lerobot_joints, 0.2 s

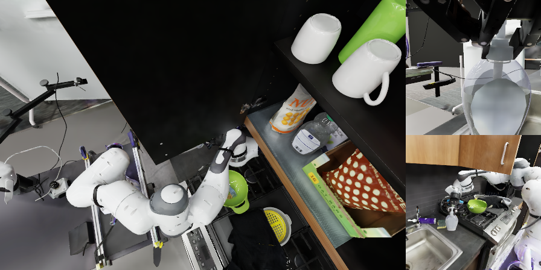R joints 121 -76 -113 -100 -16 97 -111, 478 137 339, -58 68 -45, 77 63 -4, 30. Camera 293 -342 1357, 17 42 -89, 93 -37 0
{"j1.pos": 120.5, "j2.pos": -76.2, "j3.pos": -112.5, "j4.pos": -100.4, "j5.pos": -16.2, "j6.pos": 96.9, "j7.pos": -111.4, "grip.pos": 34}

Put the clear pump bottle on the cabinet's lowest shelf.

{"j1.pos": 112.6, "j2.pos": -76.3, "j3.pos": -109.8, "j4.pos": -105.7, "j5.pos": -9.7, "j6.pos": 104.4, "j7.pos": -105.4, "grip.pos": 0}
